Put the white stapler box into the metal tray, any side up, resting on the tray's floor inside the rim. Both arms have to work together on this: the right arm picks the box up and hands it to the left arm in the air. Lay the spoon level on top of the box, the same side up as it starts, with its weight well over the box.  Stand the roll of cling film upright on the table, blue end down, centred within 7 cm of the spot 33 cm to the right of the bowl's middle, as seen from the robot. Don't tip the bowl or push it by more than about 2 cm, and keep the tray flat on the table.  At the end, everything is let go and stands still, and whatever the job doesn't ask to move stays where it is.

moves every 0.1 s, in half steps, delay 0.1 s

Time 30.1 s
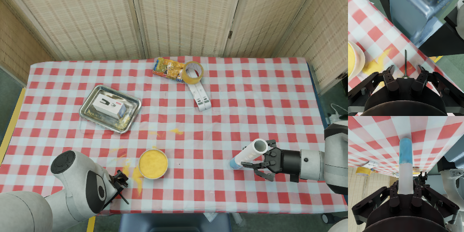C567 R556685287411541520477499403041e562562225 L441718257520596482432500427070e431558213

hold
hold
hold
hold
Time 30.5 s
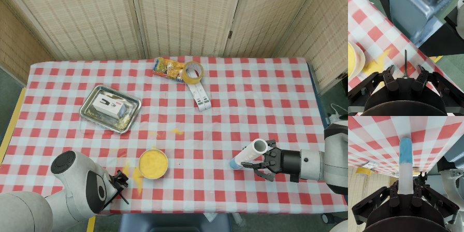C567 R556685287411542520477499403041e562562225 L441718257519596482432500427070e431557212

R500500500500500500540 L497474503
R500500500500500500540 L495448505
R500500500500500500540 L488480509500498500500
R502500500500500500537 L478536511500496500500
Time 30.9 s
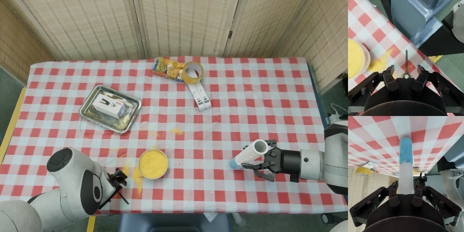C567 R556685287411541520477499403057e562562225 L441711259520597484432502426070e430557209

R519496495500500500528 L483556506
R537492491500500500519 L496522509
R555488487500500500510 L508486508
R552486486 L501492496
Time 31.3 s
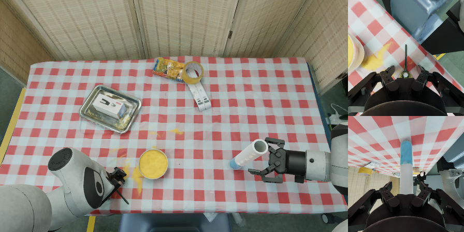C567 R562683286411541521477500403085e563562225 L439718260520597484433501426070e431558215

R540490488 L497502495
R531492491
R527496492
R523496493
